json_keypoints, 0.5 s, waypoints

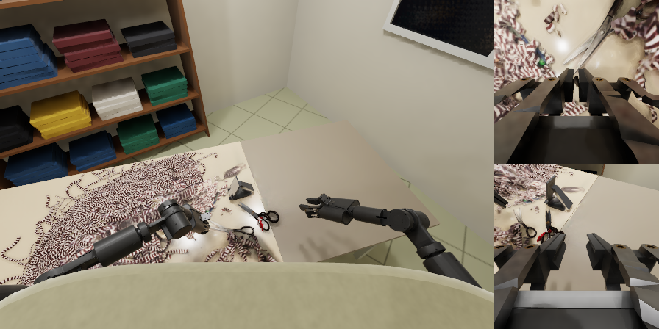R 544 -224 176, 53 49 -70, 67 -74 -1, 31. L 509 196 53, 25 -14 -96, -89 -42 -17, 6. Base. Camera 120 0 943, 64 2 -77, 0 -100 -2
{"right": {"points": [480.8, -282.8, 259.7, 526.9, -205.3, 176.5, 561.5, -243.4, 176.2]}, "left": {"points": [478.4, 213.1, 167.8, 497.0, 190.4, 50.7, 520.6, 201.5, 55.3]}, "base": [0.0, 0.0, 0.000]}

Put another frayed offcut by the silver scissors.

{"right": {"points": [480.7, -283.0, 259.6, 526.8, -205.3, 176.5, 561.6, -243.5, 176.2]}, "left": {"points": [527.5, 148.3, 159.2, 556.8, 121.5, 45.3, 577.3, 130.6, 50.8]}}
